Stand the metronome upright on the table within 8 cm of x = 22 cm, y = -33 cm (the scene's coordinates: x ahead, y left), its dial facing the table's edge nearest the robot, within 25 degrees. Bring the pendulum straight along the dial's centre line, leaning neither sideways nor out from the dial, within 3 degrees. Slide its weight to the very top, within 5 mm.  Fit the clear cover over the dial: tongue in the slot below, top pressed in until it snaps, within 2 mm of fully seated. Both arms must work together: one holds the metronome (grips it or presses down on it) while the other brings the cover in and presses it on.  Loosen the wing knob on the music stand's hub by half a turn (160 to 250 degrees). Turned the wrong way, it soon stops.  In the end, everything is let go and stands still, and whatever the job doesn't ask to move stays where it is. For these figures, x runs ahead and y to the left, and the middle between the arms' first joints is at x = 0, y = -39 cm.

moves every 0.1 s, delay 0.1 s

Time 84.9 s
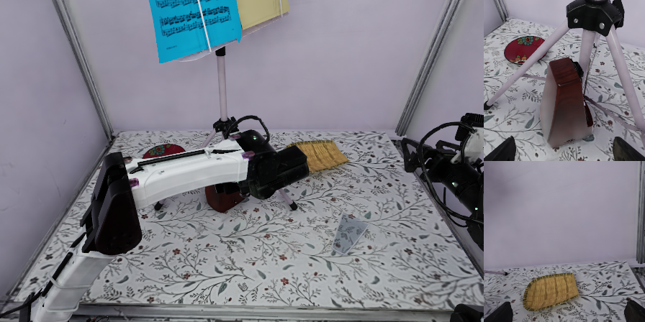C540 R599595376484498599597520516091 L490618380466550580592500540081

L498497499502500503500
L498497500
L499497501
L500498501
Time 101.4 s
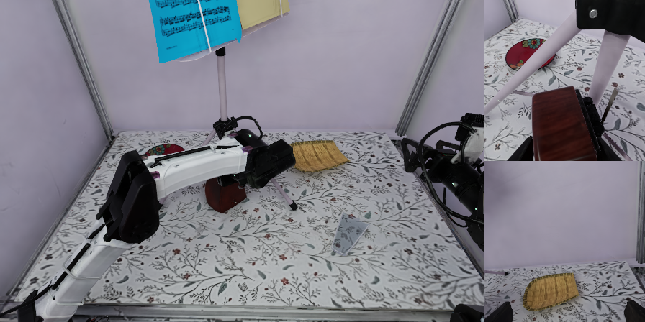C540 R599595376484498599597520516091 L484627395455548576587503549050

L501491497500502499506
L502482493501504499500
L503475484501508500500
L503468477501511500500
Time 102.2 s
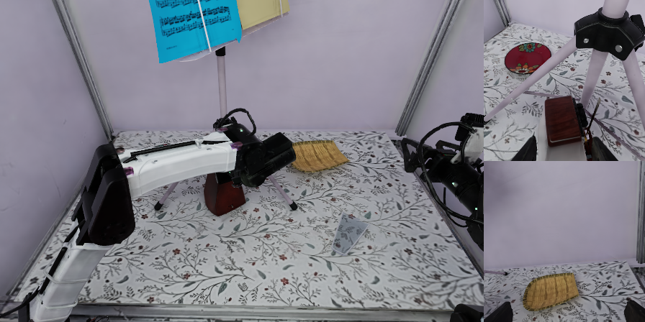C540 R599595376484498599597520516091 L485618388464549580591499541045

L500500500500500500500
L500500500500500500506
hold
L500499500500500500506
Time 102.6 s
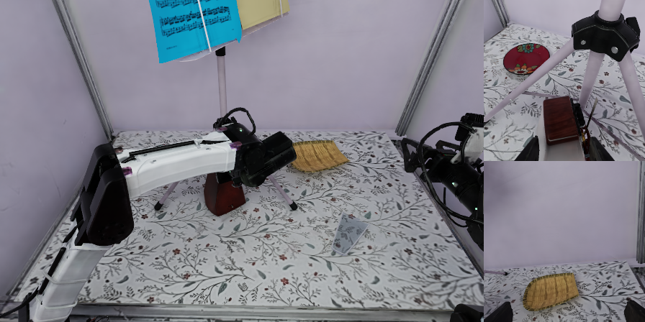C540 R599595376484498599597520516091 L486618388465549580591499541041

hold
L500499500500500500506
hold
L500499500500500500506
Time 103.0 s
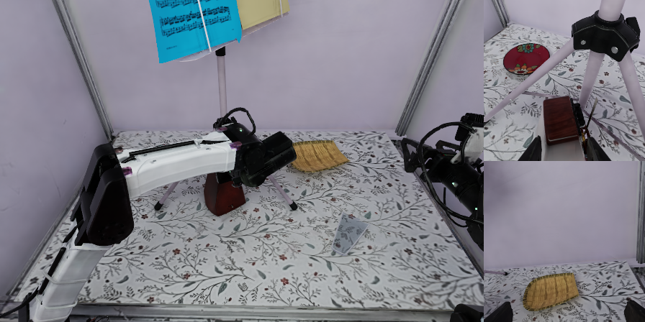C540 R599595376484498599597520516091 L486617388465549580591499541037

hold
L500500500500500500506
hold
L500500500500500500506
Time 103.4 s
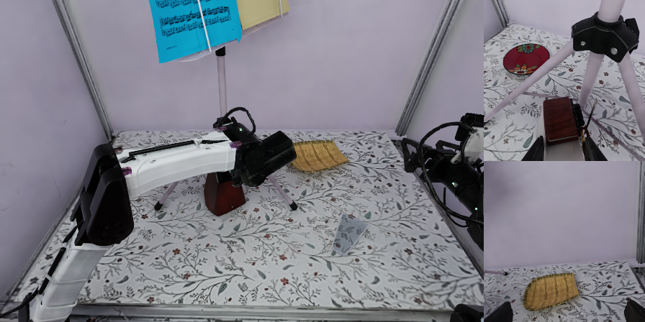C540 R599595376484498599597520516091 L486617388465549580591499541033

hold
L500500500500500500506
hold
hold
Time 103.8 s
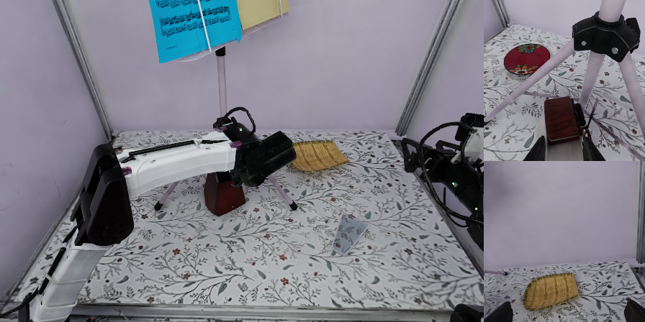C540 R599595376484498599597520516091 L485617388464549580591499541030

L500500500500500500506
hold
hold
hold
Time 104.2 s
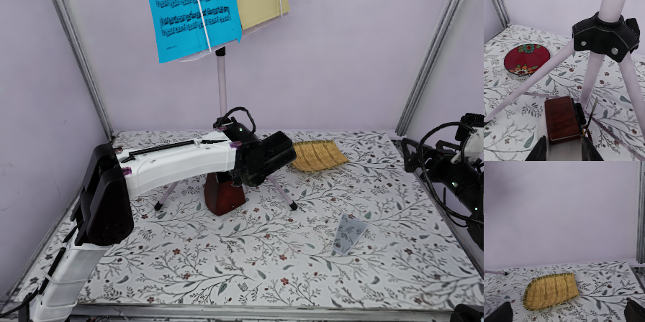C540 R599595376484498599597520516091 L485617388464549580591499541030

hold
hold
hold
hold
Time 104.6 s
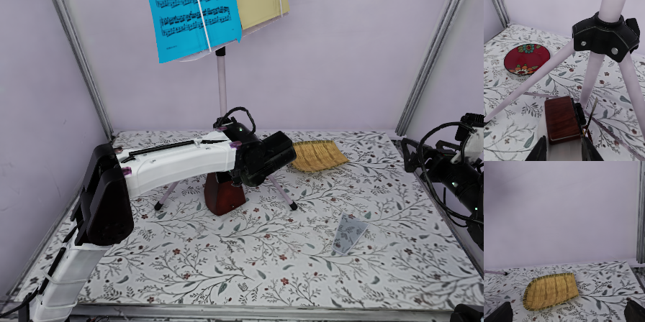C540 R599595376484498599597520516091 L485617388464549580591499541030

hold
hold
hold
hold
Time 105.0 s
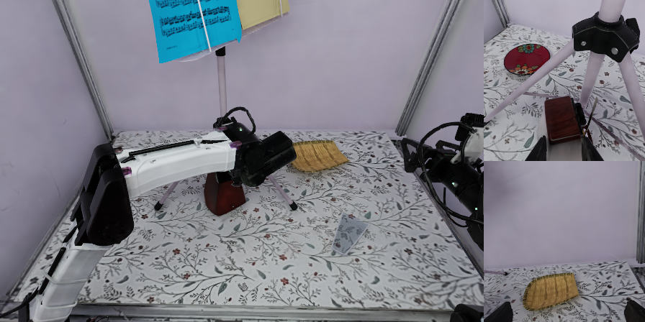C540 R599595376484498599597520516091 L485617388464549580591499541030

hold
hold
hold
hold
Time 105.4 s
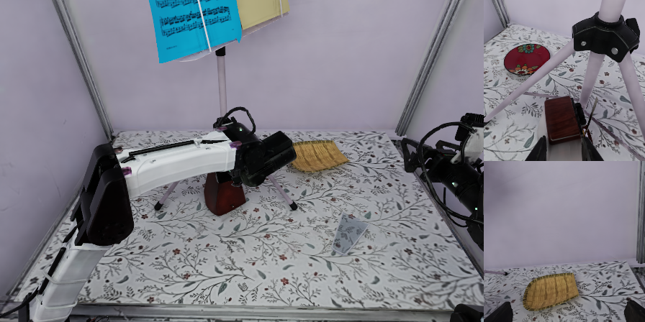C540 R599595376484498599597520516091 L485617388464549580591499541030

hold
hold
hold
hold
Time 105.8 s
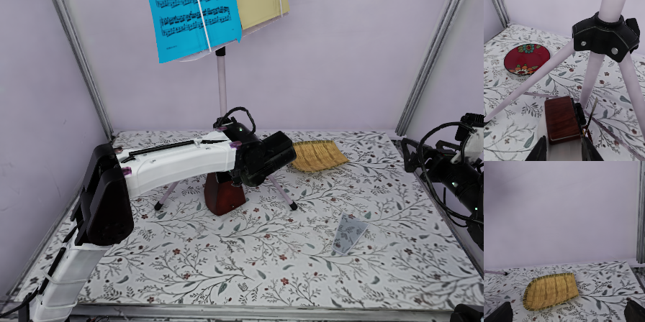C540 R599595376484498599597520516091 L485617388464549580591499541030

hold
hold
hold
hold
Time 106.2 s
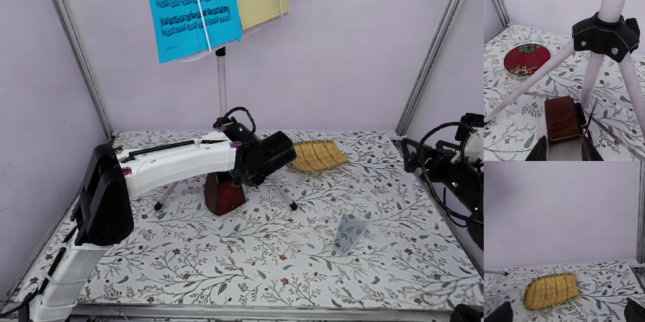C540 R599595376484498599597520516091 L485617388464549580591499541030

hold
hold
hold
hold
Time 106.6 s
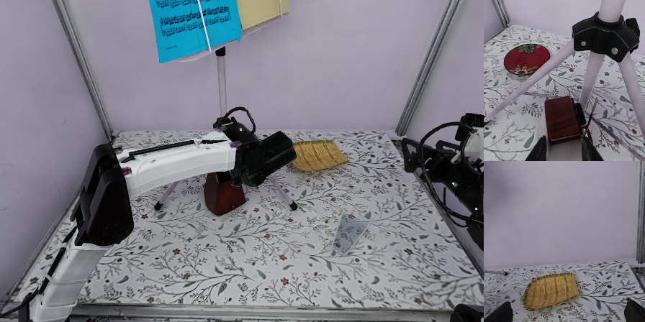C540 R599595376484498599597520516091 L485617388464549580591499541030

hold
hold
hold
hold
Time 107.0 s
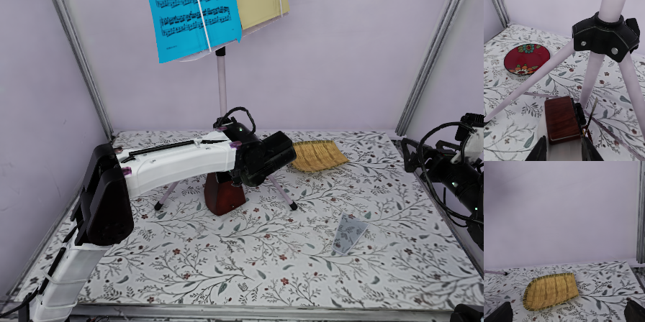C540 R599595376484498599597520516091 L485617388465549580591499541030

hold
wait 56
L500500500500500500534
L500500500500500500534
L500500500500500500524
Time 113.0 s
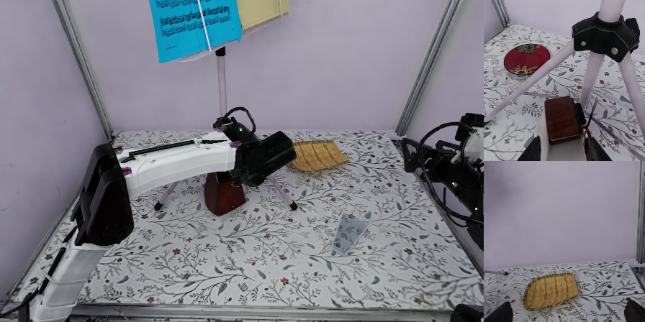C540 R599595376484498599597520516091 L485617388465549580591499541061

hold
hold
hold
hold
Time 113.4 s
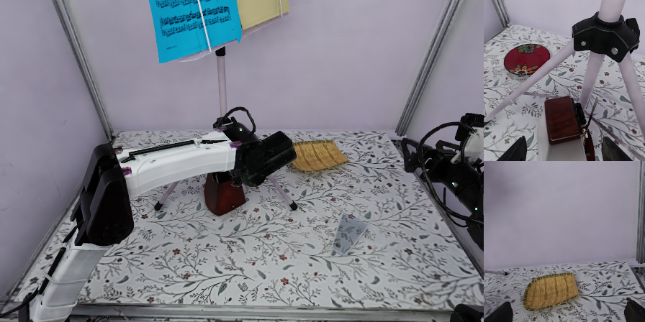C540 R599595376484498599597520516091 L485617388465549580591499541063

L498508504500497500500
L496515507499495500500
L496515507499495501500
L492523508498494503500
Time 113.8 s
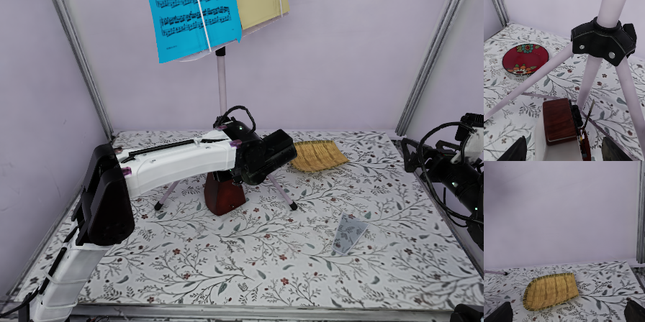C540 R599595376484498599597520516091 L487617389465548580591495542063

L489526508497493505500
L488524508497492504500
L489520508497493504500
L488519506497494504500
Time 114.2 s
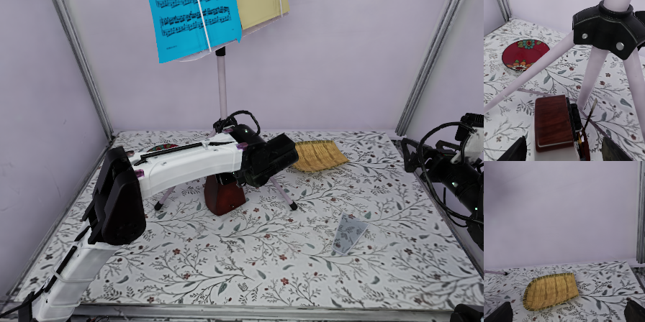C540 R599595376484498599597520516091 L486621391461549578588496547063

L488518505497494505500
L488518505497494505500
L489519506497494505500
L488518504497495505500
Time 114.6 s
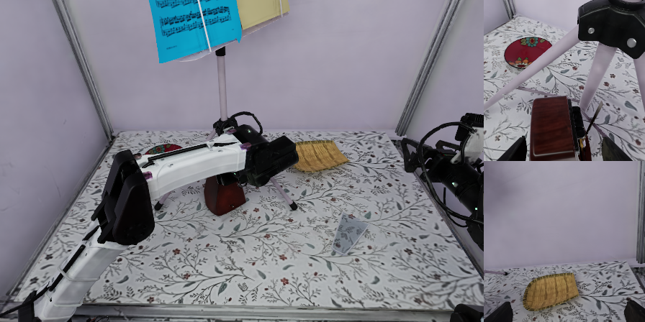C540 R599595376484498599597520516091 L486624392458549576587497550063

L488515503497496505500
L489511502498497504500
L491510502498497504500
L491510503498497504500
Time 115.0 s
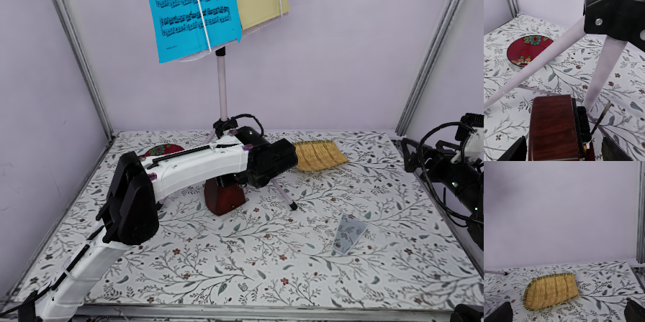C540 R599595376484498599597520516091 L485625392457550575586497551063

L491510502497498504500
L492510502498498504500
L494507501498499503500
L497506500499499503500
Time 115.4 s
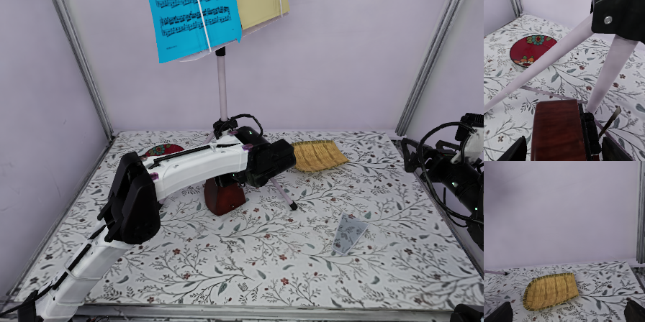C540 R599595376484498599597520516091 L483626393454550574585499553063

L499505499
L500503499
L501498500
L501494500
